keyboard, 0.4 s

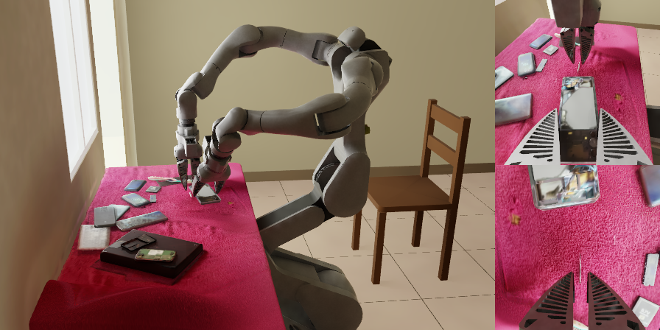R -216 771 1883, 0 100 0, -97 0 -24, 23. L -141 713 1695, -24 78 57, 93 2 36, 70. Camera 808, 0 34 94, 100 0 0

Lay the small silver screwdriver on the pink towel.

R> d2 f13 w1 x6 L> x41
